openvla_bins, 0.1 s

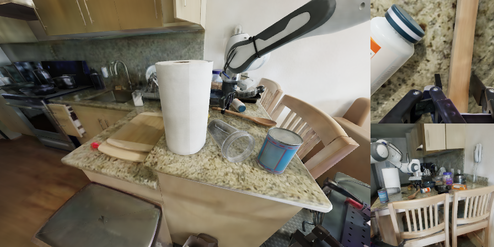R 227 -74 667, 3 85 53, -68 40 -61, 43. Camera 306, -2 -85 -53

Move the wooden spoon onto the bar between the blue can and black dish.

128 128 128 128 128 128 126
